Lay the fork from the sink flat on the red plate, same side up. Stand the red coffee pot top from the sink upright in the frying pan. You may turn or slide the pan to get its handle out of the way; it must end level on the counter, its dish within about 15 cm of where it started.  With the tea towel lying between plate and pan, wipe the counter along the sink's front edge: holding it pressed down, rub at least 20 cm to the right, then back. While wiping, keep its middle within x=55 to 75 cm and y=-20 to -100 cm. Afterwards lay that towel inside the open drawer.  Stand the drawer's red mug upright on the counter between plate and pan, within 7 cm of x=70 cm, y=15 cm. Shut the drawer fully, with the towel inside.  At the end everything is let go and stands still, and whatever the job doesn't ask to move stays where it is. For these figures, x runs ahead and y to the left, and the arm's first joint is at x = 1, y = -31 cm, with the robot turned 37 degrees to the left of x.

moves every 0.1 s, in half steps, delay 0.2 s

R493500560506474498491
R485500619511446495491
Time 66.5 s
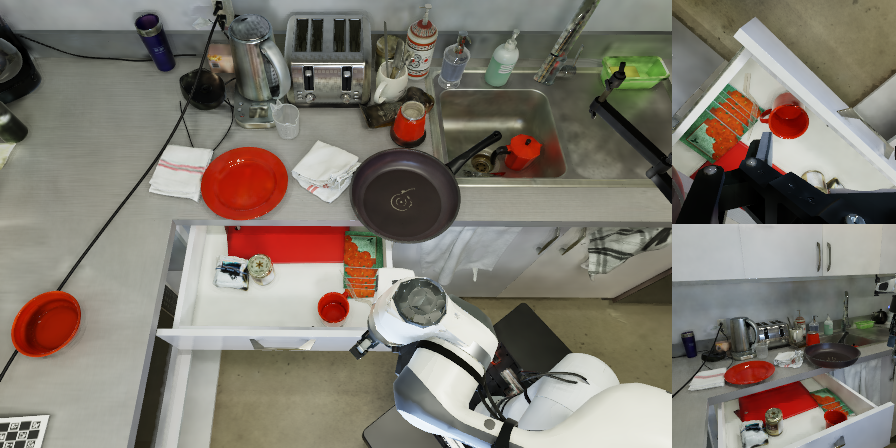C563 R516731302490599511427500432089e620639232

R478500672515426494485
R472502701516418491493
R466504710517414488486
R462506712517410488492
R459504711519410488485
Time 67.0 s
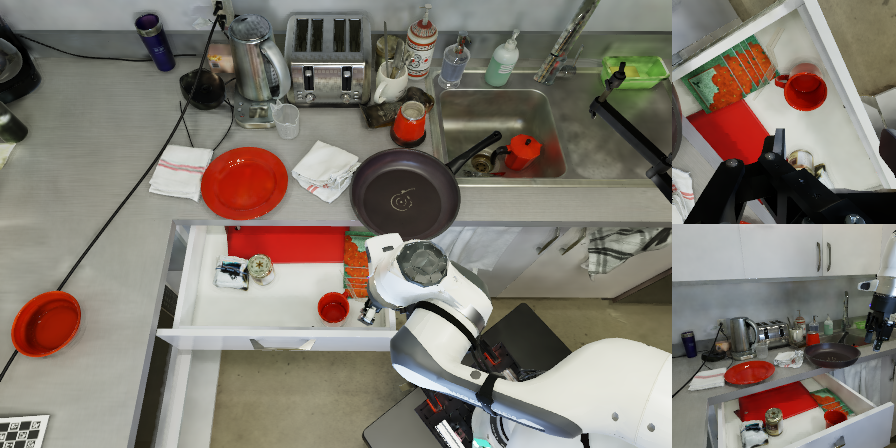C563 R515730327486598517460510409071e612634243

R459502711519408488492
R457506710521410487488
R452508705522410486495
R446518699522412486500
R442524696522414486500
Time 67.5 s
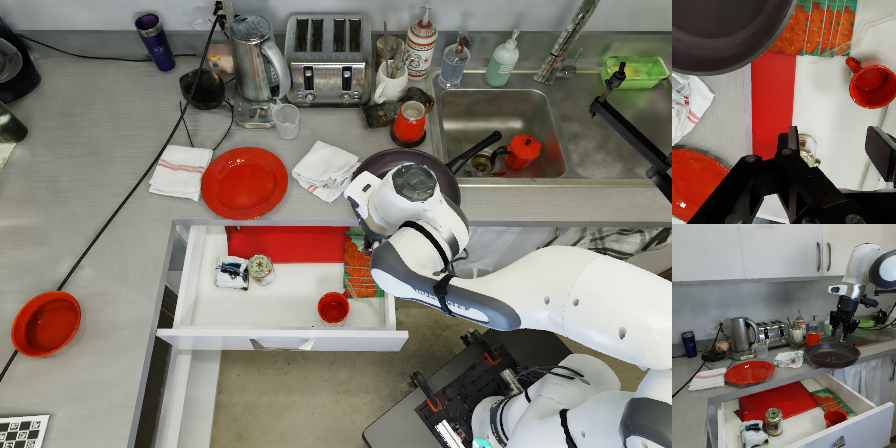C563 R511731364482596520516523404050e595631265

R440530695523416488500
R440534697525416487500
R444534700525418487500
R445534704525418487500
R455522650518442492500
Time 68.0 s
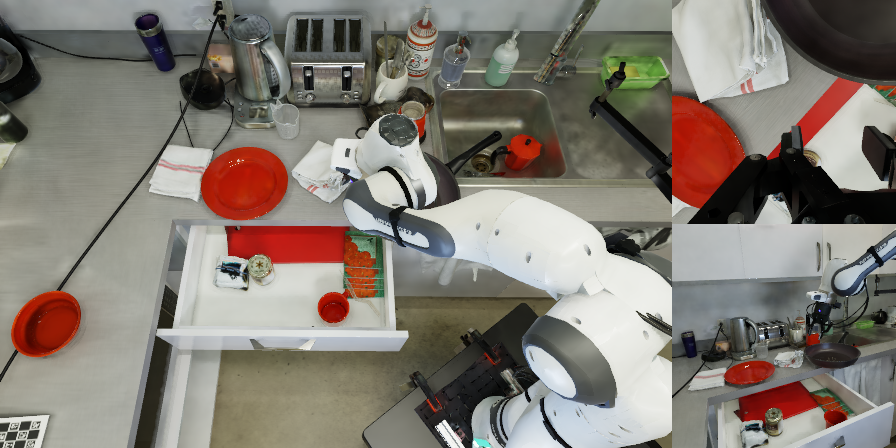C563 R504736397479595523564532430050e578637286

R464512594511466495500
R473502544504482500500
R477490516501490502500
R483482505499494503500
R491484504
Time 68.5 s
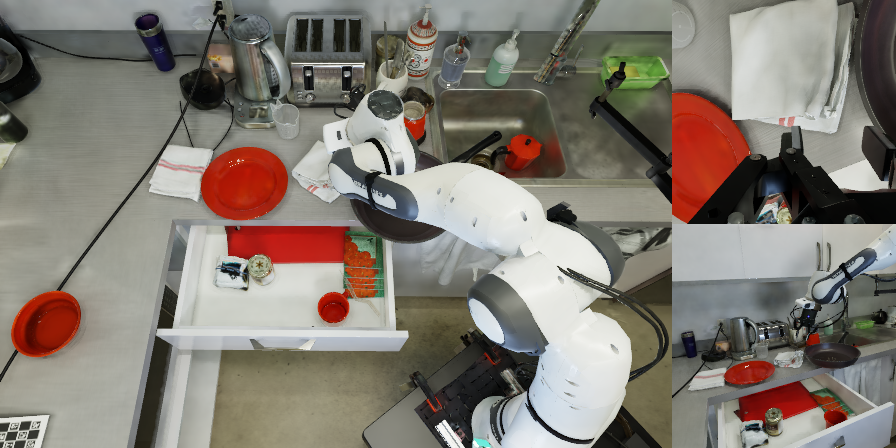C563 R500741415478594526580533450050e569646299

R494490502
hold
hold
R500504500
R500504500
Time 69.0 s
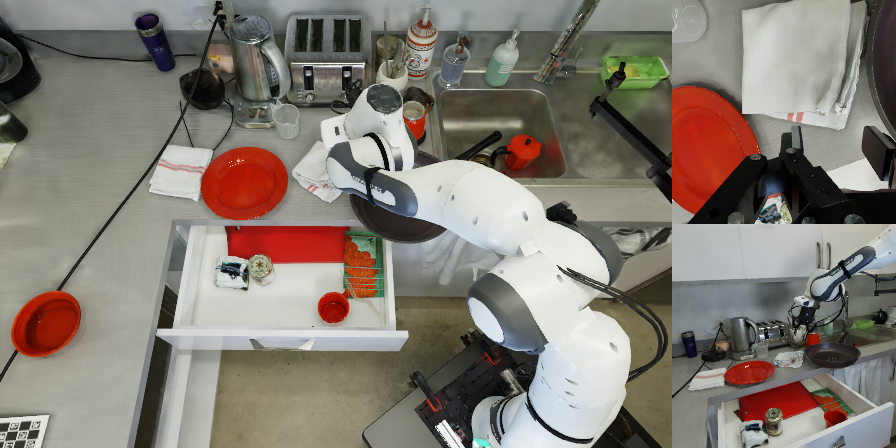C563 R499739416476594525580534451050e569646299

hold
hold
hold
hold
hold
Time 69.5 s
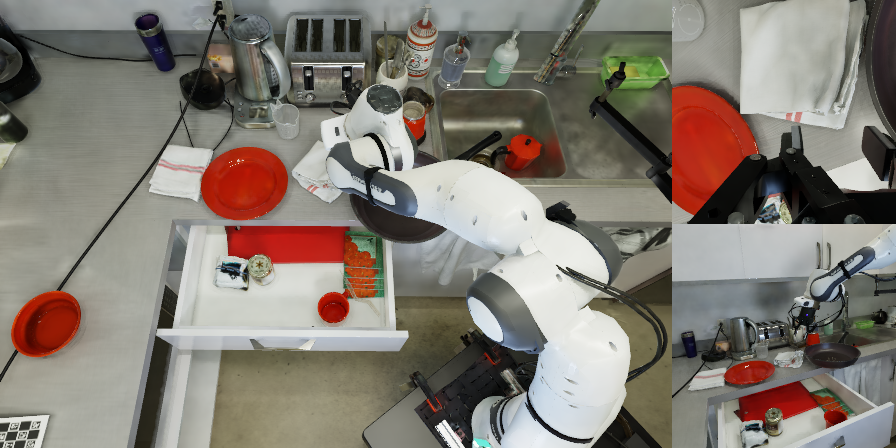C563 R499739416476594525580533451050e568647300

R493532509
R486566517
R478592525
R474606535
R472596536
R474582535
R477564532
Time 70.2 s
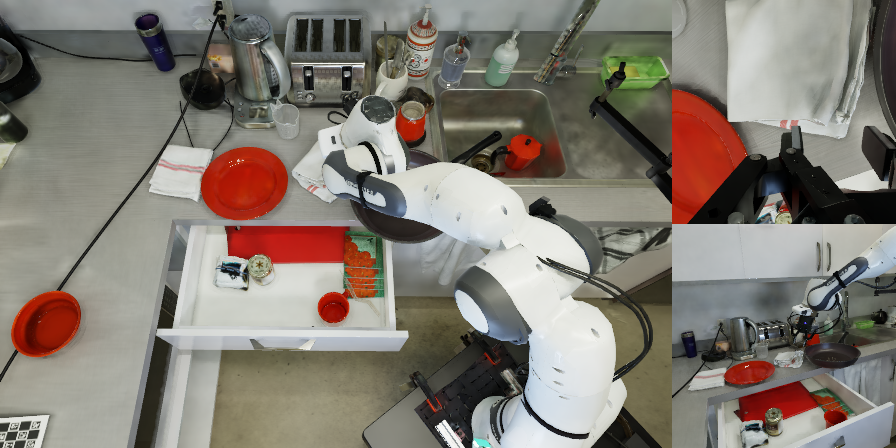C563 R496754418477595523581532450050e565652305

R478552531
R484530524
R488514518
R490500513
R493494509
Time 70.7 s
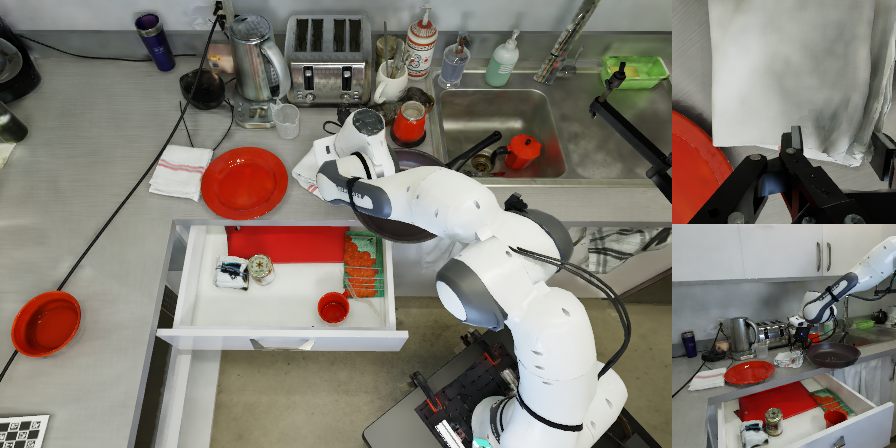C563 R493765421477595523581532450050e561659311

R494494507
R497496503
hold
hold
hold
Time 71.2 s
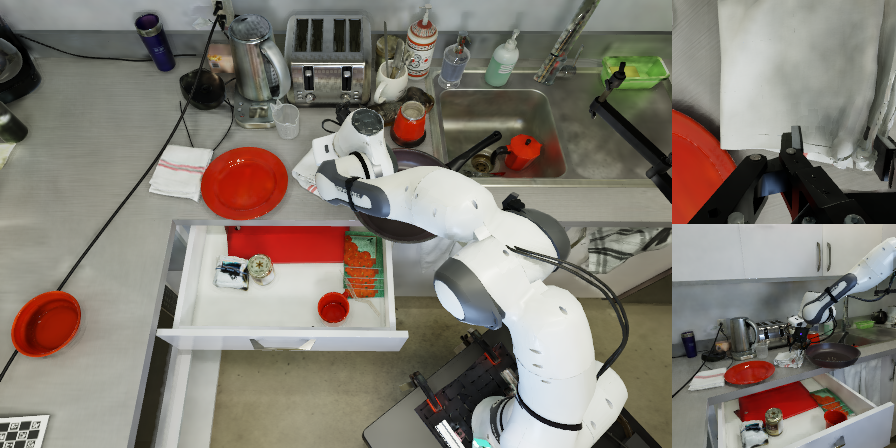C563 R492764422476594525580533451050e560660311

R504504498
R503502497
R503502497
hold
hold
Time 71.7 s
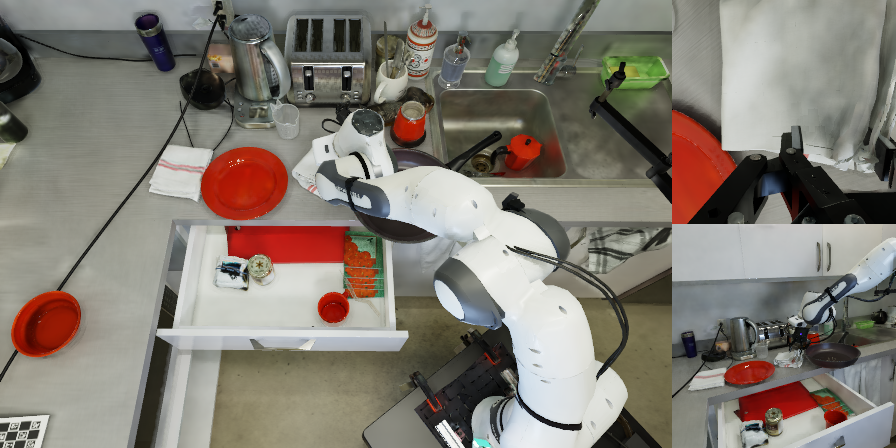C563 R492764423476594525580534451050e560660311

hold
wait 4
R499498498500500500460
R499498498500500500460
R501498497500500500460
R502498499500500500462
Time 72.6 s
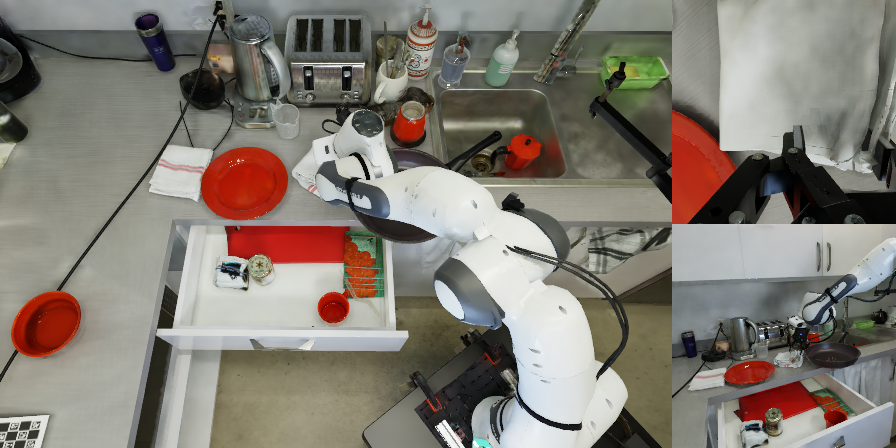C563 R492764422476594525580534451038e560660311

R502498499500500500472
R502498499500500500481
R501498497500500500483
R501498497500500500483
R501498497500500500483
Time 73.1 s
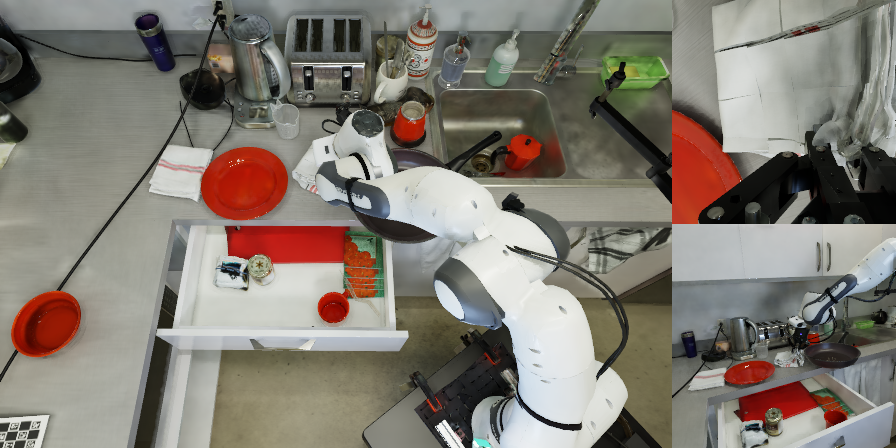C563 R492764422476594525580534451017e561660311

hold
hold
hold
hold
hold
hold
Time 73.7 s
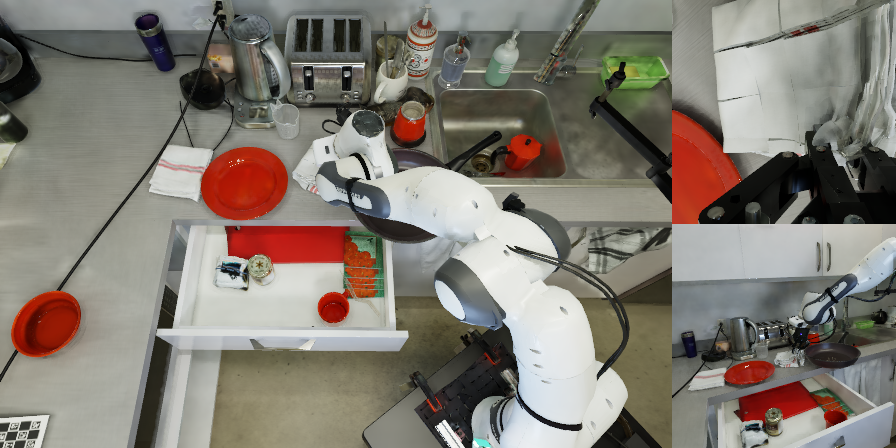C563 R493764422476594525580534451017e561659311

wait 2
R496480502
R494462502
R494440502
R494426501497502499490
R501396493497510497490
R508372488494518496490
R521356482493526494490
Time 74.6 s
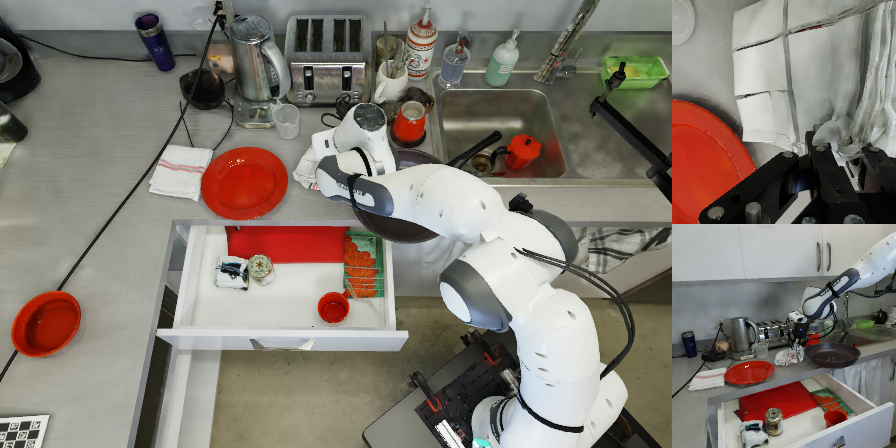C563 R491754422474593526580536451017e563655308

R530350479492530492490
R564374477494542492490
R595400479496550491490
R640440477498562490490
R672470470498570490490
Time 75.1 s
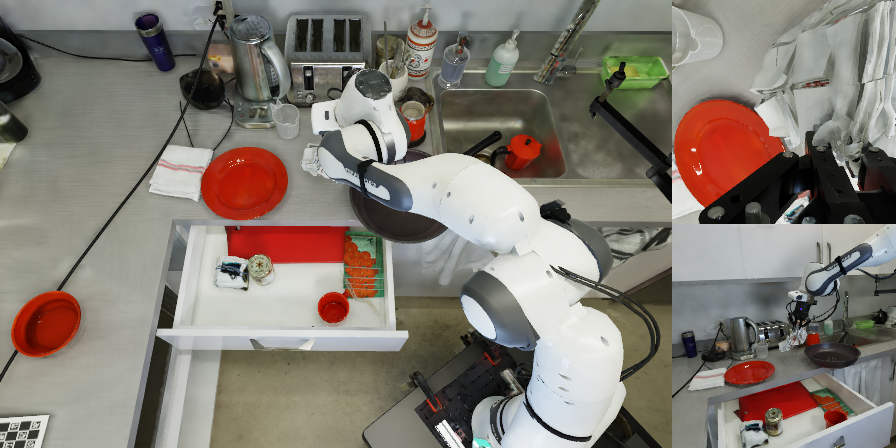C563 R497728419480594528570534437017e569646299

R693486464498576490490
R700488459499578492490
R698484455499580494490
R694480455502580495490
R692480455502578495490
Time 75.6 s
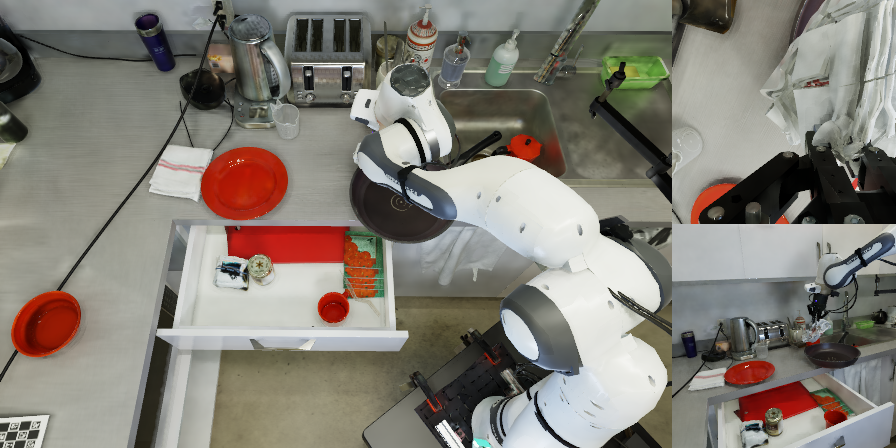C563 R531723416498595532537530412017e580638289

R689480459503578497490
R686490467505576496490
R683500475508576494490
R673518483512574493490
R664532491515572494490
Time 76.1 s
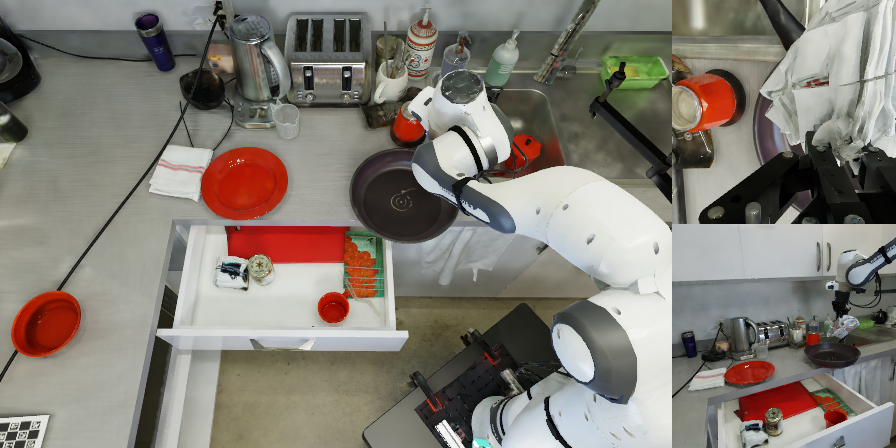C563 R567722409515594530494531405017e591633280

R645548499517564493490
R632558509519558494490
R599574512517544495490
R571588518515534494490
R542604521510522493490
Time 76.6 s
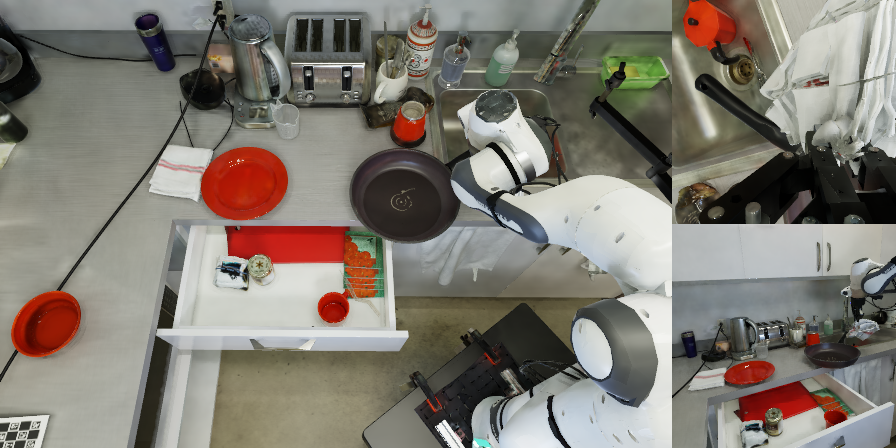C563 R593733406528592528460537416016e595632279

R524614527508514494490
R515602531506508493490
R517584530506506493490
R519572529504506494490
R516564528504506494490
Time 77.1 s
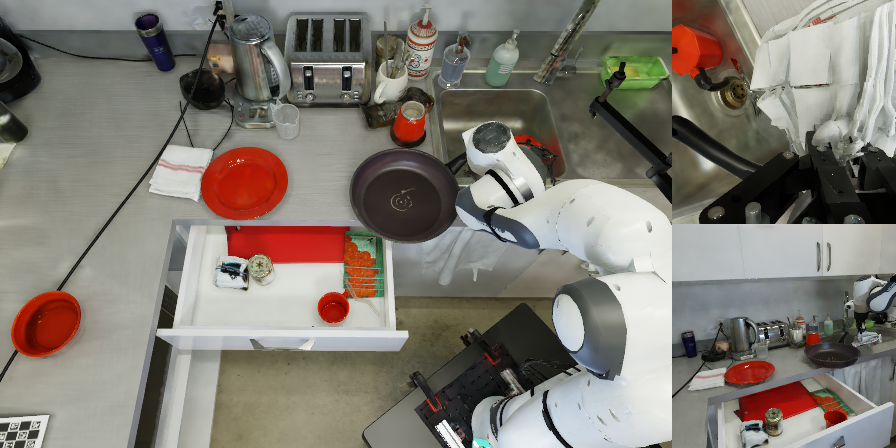C563 R596752405529591528455539420016e592635286

R515554524504506494490
R513540525504504494490
R514520529506504493490
R516508528506504493490
R516506528504504494490
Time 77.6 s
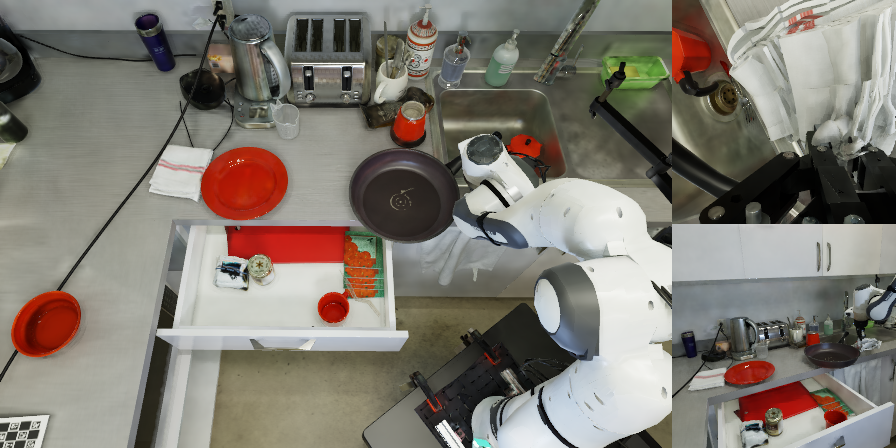C563 R596760405530591528454539420016e589637291

R516506528504504494490
R515506526504504494490
R514506522502502495490
R509506516
R505504511
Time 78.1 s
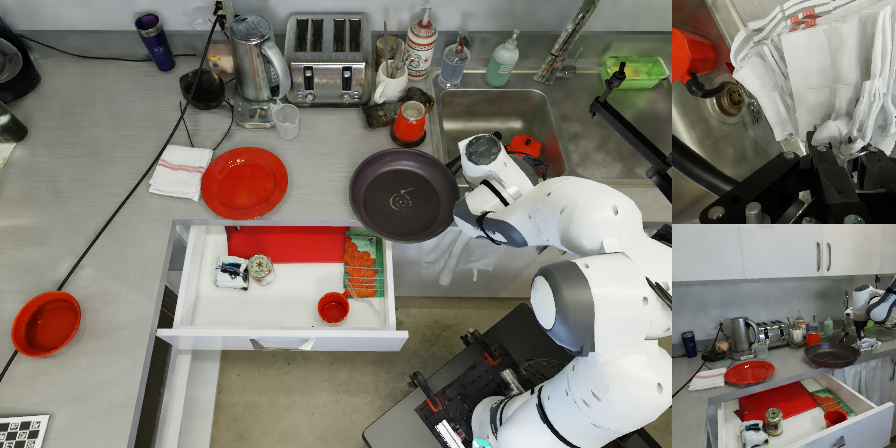C563 R598760407532590529453541422016e588637292

R504504509
R503502507
R503502507
R503502507
R503502507
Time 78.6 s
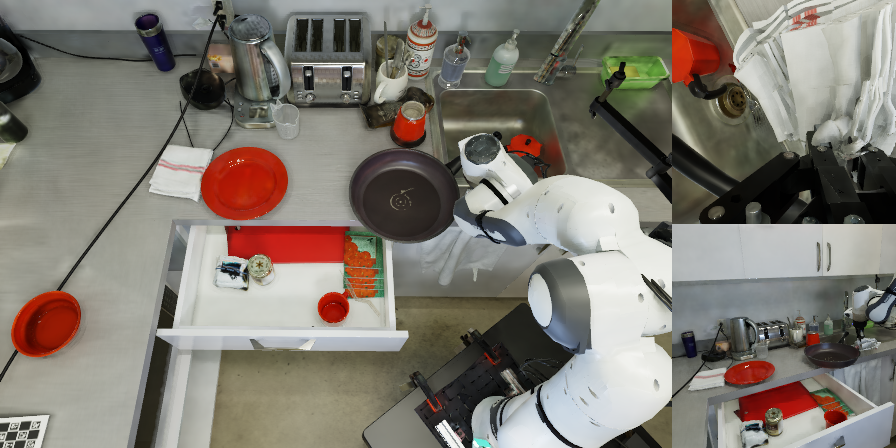C563 R598760408532590529454542422016e588638293

R502502506
R502502506
R502502506
R502502506
R502502506
R502502506
R502504506
R502506506
R502508506
R502508504
R502508504
R502508504
R519508503
R534508503
R564508503
R589508499
R590508497
R595508492
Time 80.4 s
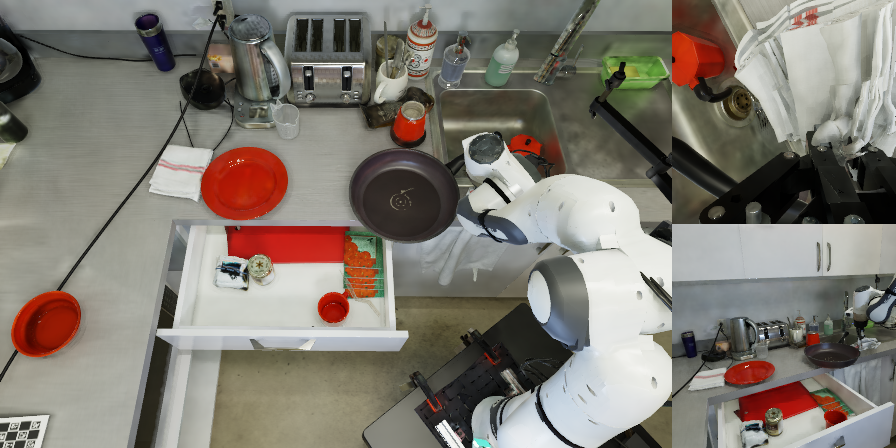C563 R603760409532590530453543423016e589638294

R593508489
R596508485497498497490
R572510485
R574508484
R578508484
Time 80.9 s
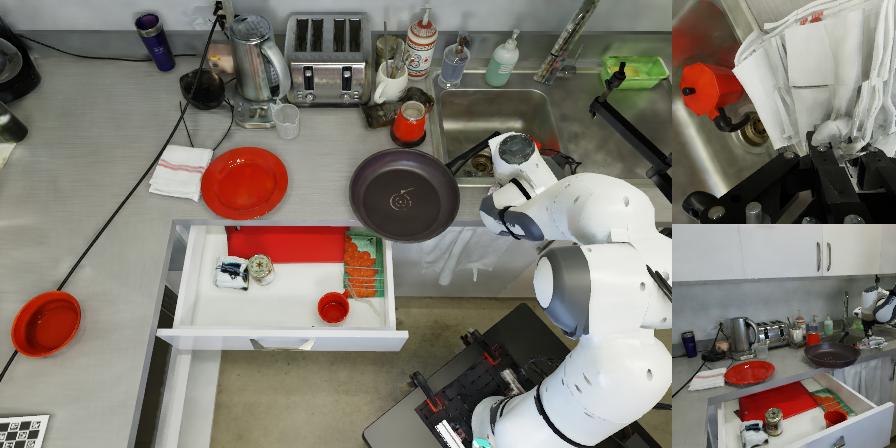C563 R621761410534589531453544423016e592639296

R593510484497498497490
R575510483
R578510484497500497490
R579510486
R591510485496500495490
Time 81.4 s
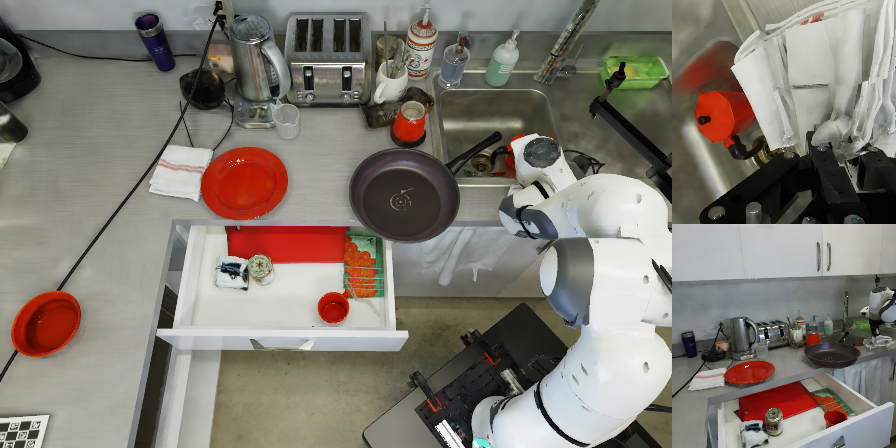C563 R634761410535588532454546424016e595640298

R577510487494500496490
R584510488494502496490
R587510489494502496490
R592512491496502495490
R596512492496500495490
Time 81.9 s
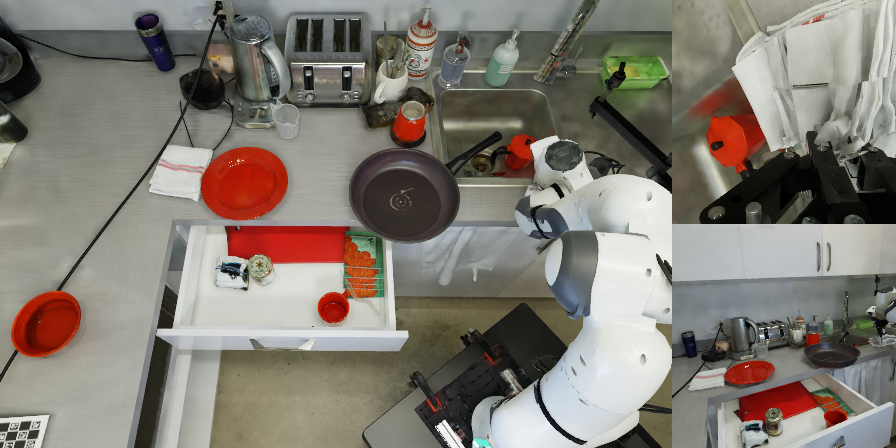C563 R648761409537587532455547424016e598641300

R596512492496500495490
R586512492495500498490
R571512494494500501490
R543514495494500501490
R526514495494500501490
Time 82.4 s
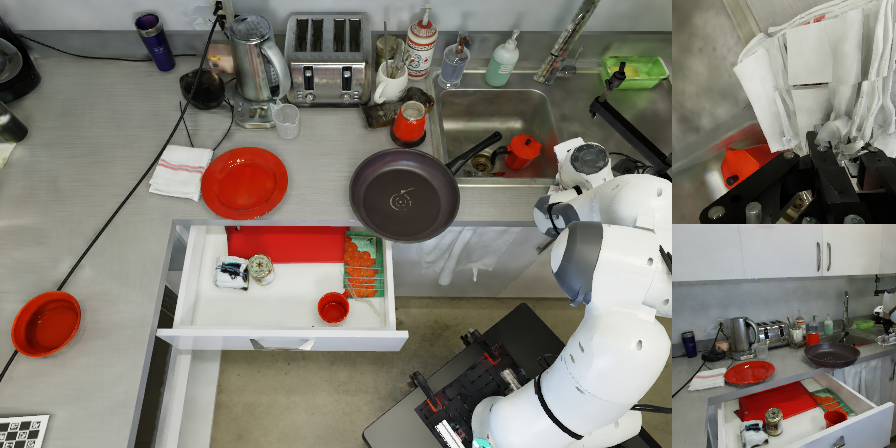C563 R663761409539586533456549424016e601642303

R499514494
R480512493
R454512494494500502490
R427512492494500502490
R402512489493502505490
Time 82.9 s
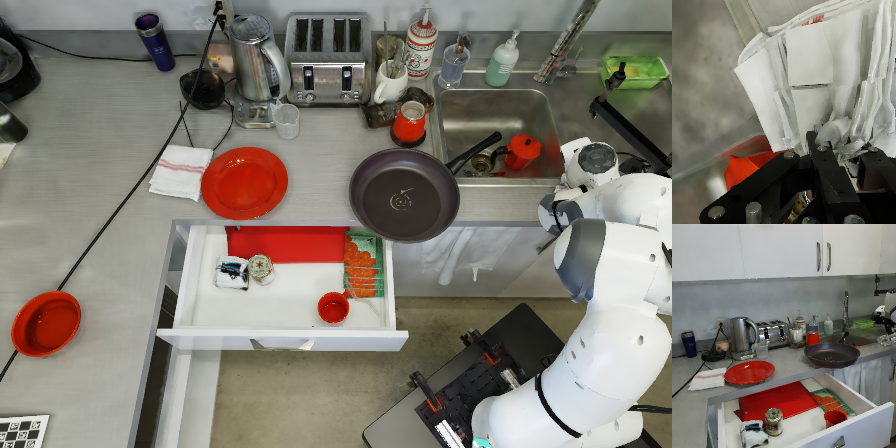C563 R665762409539586533457549424016e602643303

R383512487492502508490
R382510483492502508490
R374512475491502508490
R371514468491502510490
R378510463491502510490
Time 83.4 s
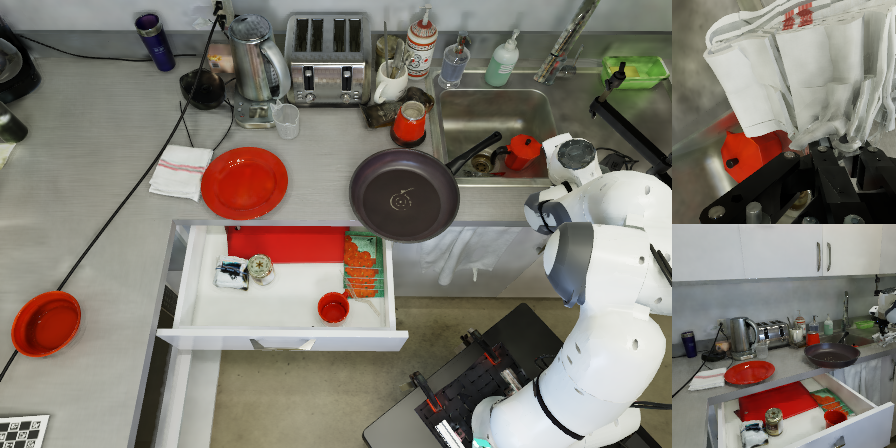C563 R650762413538586534457549424015e597643303

R414502462492502508490
R420492465492504508490
R417488468494504507490
R401486471494502507490
R417488472496502506490
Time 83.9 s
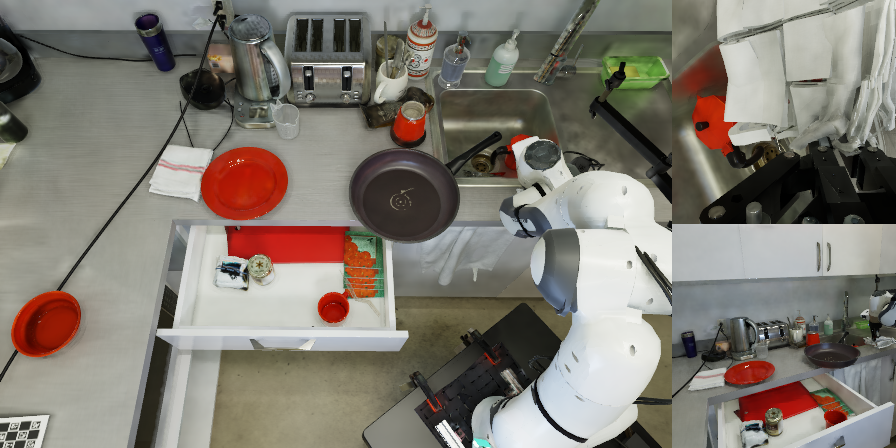C563 R634766412535588531456545423015e593642302

R410488473496502506490
R408490474496502506490
R399490473495502504490
R414492471495502504490
R418490472495502504490
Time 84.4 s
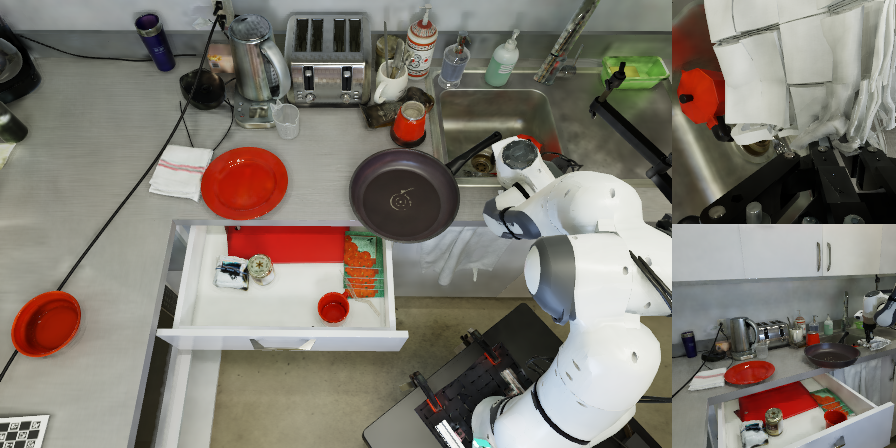C563 R619766412534589531455544422015e590641300

R427490472495502504490
R430492473
R433492474
R440492476
R450492475
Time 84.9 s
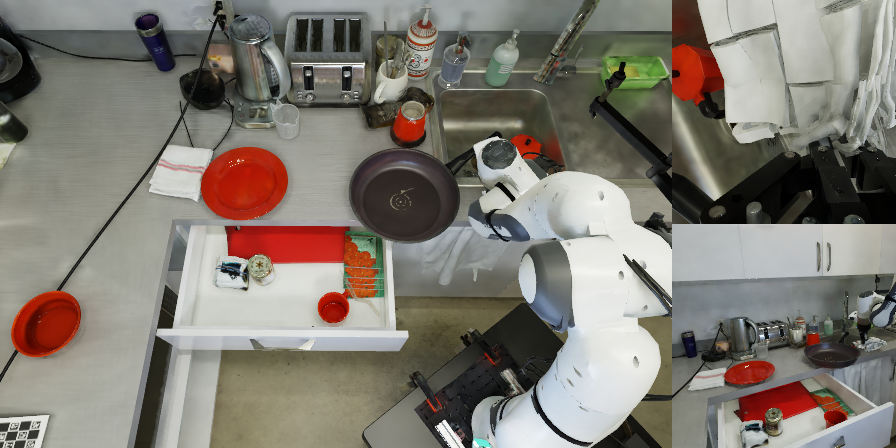C563 R609766412533589531455544422015e588641299

R455492476
R456494478
R456494478
R454494478
R452494479
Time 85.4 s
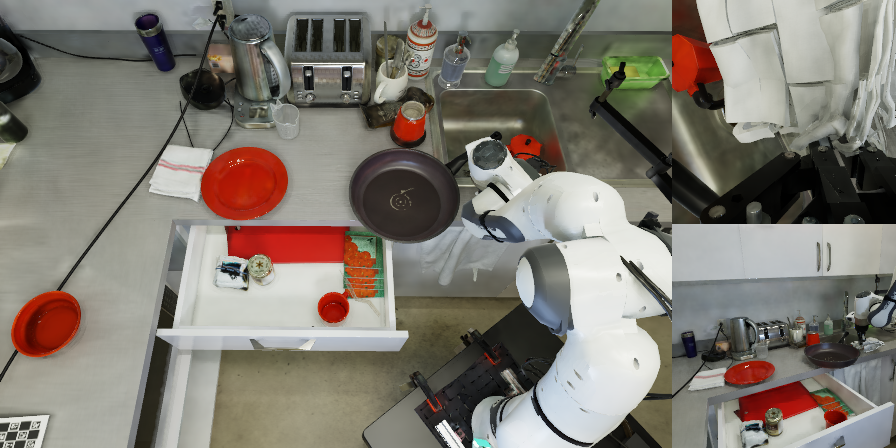C563 R605766411533589531455543422015e586641299

R456494478
R460494478
R467496479
R471496478
R474498479
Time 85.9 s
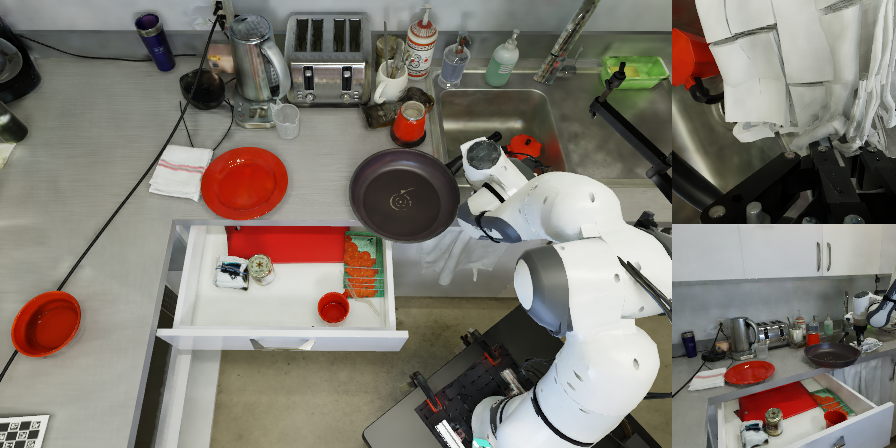C563 R602766411533589531455543422015e586641299

R500500500500500500490
R500500500
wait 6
R500476500
R500452500
R501420497
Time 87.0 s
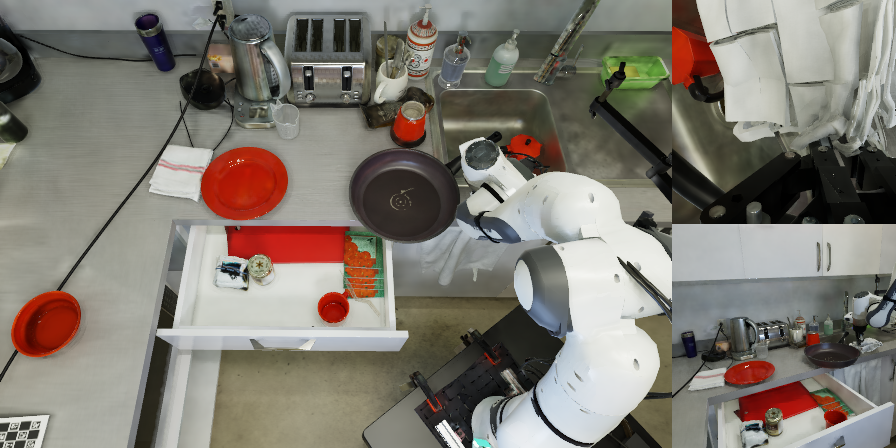C563 R601766411533589531455543422015e586640298

R501392493
R502356480
R503332466
R486328447496496502490
R467336432495492504490
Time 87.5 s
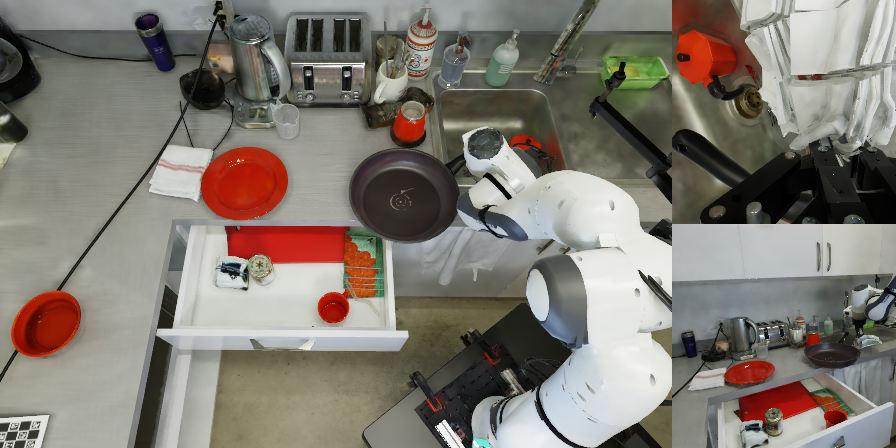C563 R601752412534589531454545423015e590637290

R423370407492486508490
R387404387490480513490
R358436371487476514490
R345452361486474517490
R341462366486474517490
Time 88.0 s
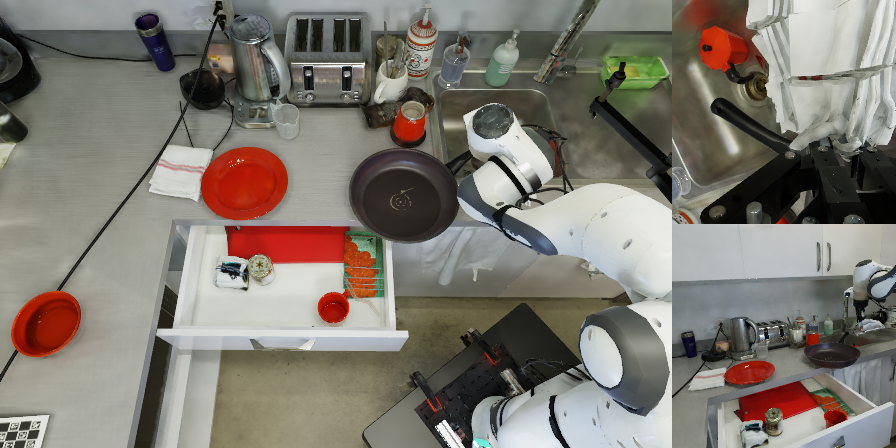C563 R587729401530590532457543420015e598631273

R339466373486476517490
R337478387486476517490
R333490399486478517490
R330504412487480516490
R326512422487482514490
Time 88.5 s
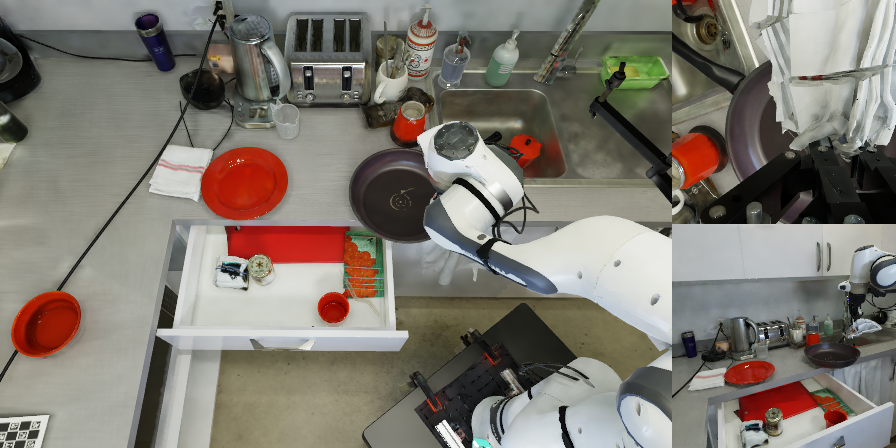C563 R555724382516594530467534412015e601630263

R322518430486482513490
R316520441488482512490
R311518450488484514490
R307518456488484514490
R304518459488484514490
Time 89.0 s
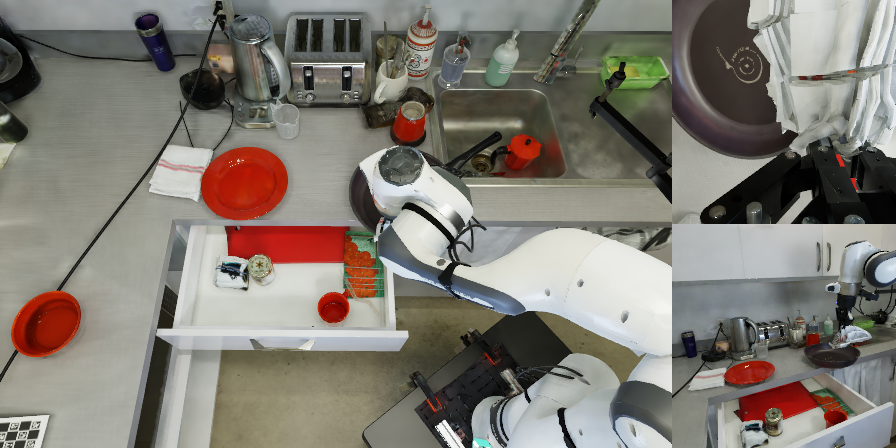C563 R521727367505596526476527407015e595631266

R303518460488482514490
R301518461490482513490
R301518461490482513490
R303520460490484513490
R305520461489486511490
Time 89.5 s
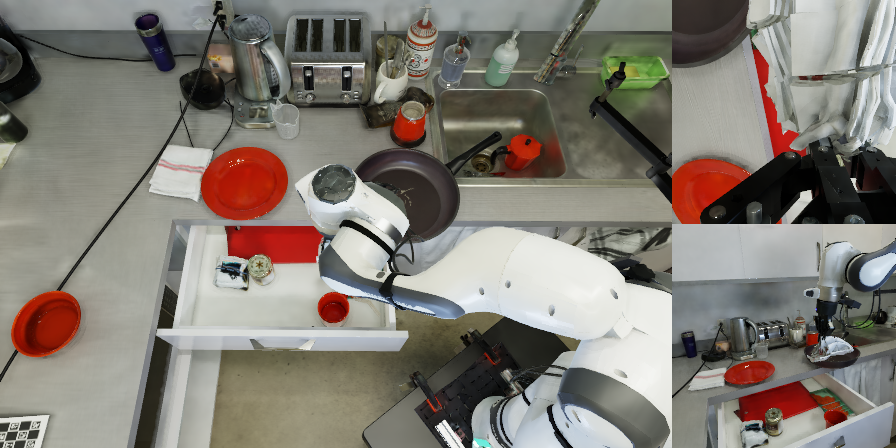C563 R486732357495598521486520403015e580633273

R309522464489486511490
R311524465491488510490
R317530467492490508490
R321532467494492507490
R325534466493494505490
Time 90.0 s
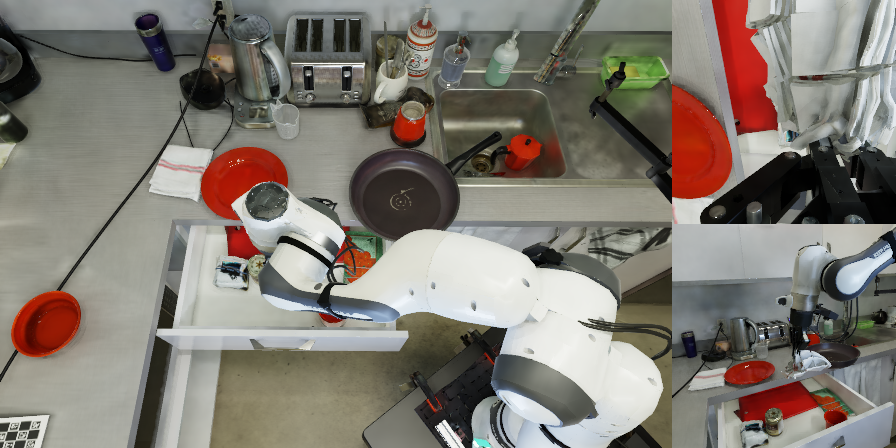C563 R453737348488598517493516402015e562642281

R329534466493494503490
R336536468494494502490
R340538470494494502490
R370550479
R397562487
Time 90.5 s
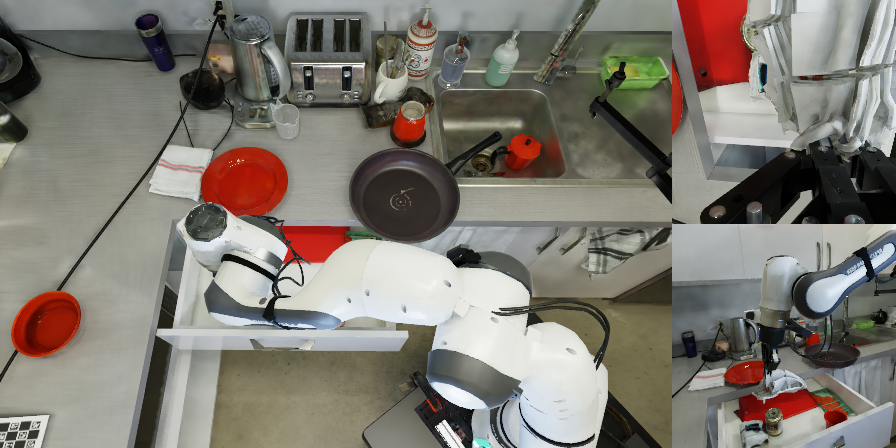C563 R424746341483598514497513401015e544656286

R429574496
R451580501
R467552503
R475520502
R478494500
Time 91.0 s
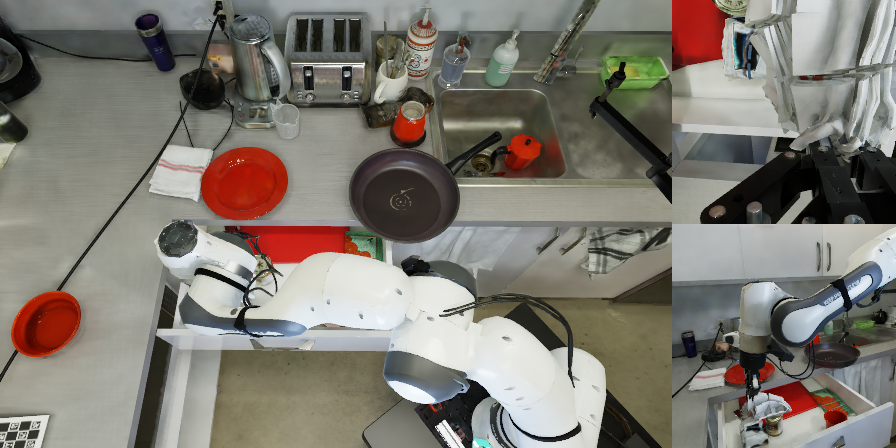C563 R413762339484598511497511401015e533670289

R484480498
R488478497
R490482496
R494488496
R499494498
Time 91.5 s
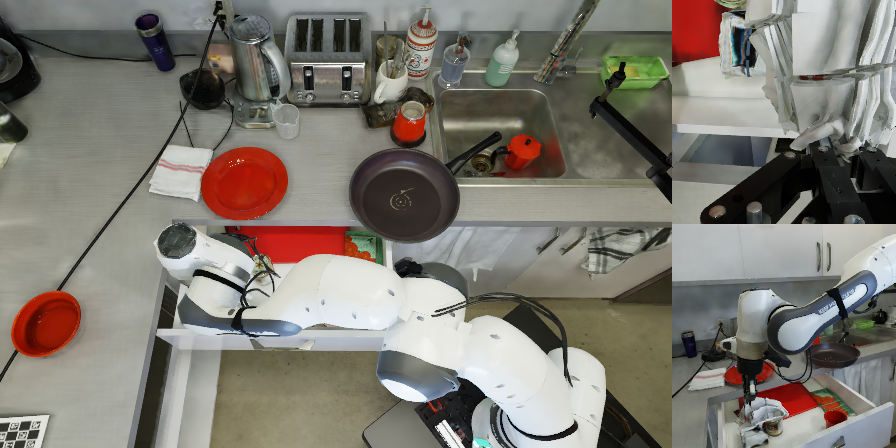C563 R410762339482598512497511401015e531673290

R504500500
R505502502
R505502502
hold
hold
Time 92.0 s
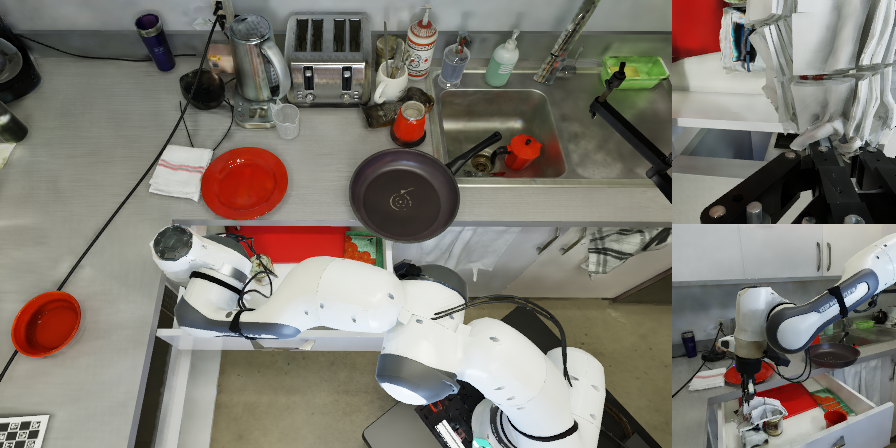C563 R410761339483598512498512401014e531673289

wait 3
R499530498
R500560500
R500588500
R496604502
R494610502
